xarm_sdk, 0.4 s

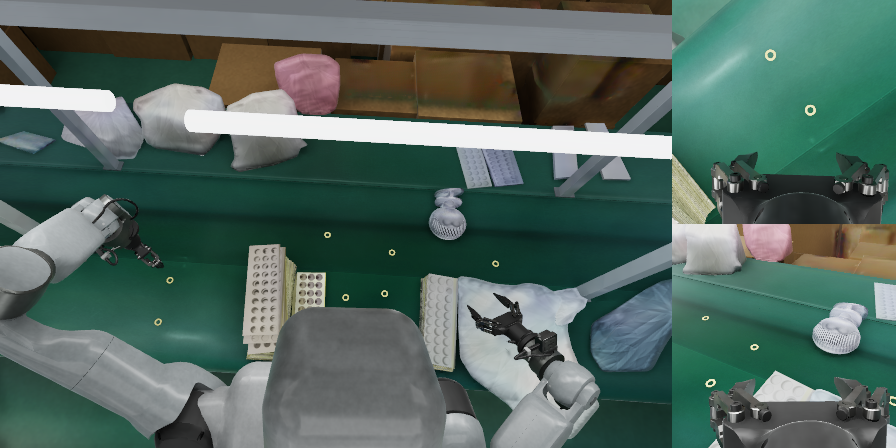R 295 -447 223, 75 33 -57, 40 -91 -1, 89. L 411 523 235, 1 -2 -100, 64 76 -1, 89. Camera 28 -21 1280, 43 0 -90, 1 -100 1
right.set_servo_cartesian([295.5, -446.5, 223.1, -179.4, -55.0, 23.3])
right.set_gripper_position(850)
left.set_servo_cartesian([410.7, 523.4, 235.0, -179.5, 1.1, 139.9])
left.set_gripper_position(850)

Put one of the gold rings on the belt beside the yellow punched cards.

left.set_servo_cartesian([408.1, 529.9, 235.3, -180.0, -0.1, 139.9])
